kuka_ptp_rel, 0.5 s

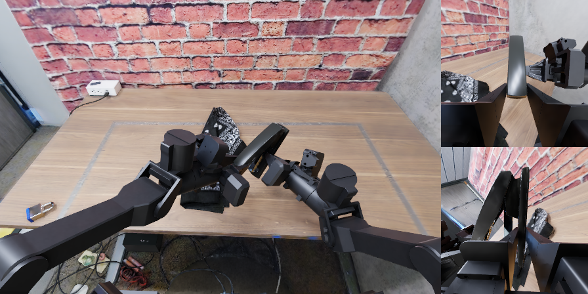R joints 14 78 20 56 -21 37, 346 -96 178, 81 58 -4, 44 -65 -62, 10. L joints -33 73 41 11 20 3, 304 -13 202, 56 -76 -32, -79 -61 7, 29. Camera -54 18 633, 69 3 -72, 3 -100 -1

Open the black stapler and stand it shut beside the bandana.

R: PTP_REL {A1 0.73, A2 -3.47, A3 1.14, A4 -6.11, A5 -0.14, A6 2.65}
R: GRIP(3.2)
L: PTP_REL {A1 -1.08, A2 1.86, A3 -6.32, A4 13.98, A5 -1.49, A6 -3.81}
L: GRIP(0.0)
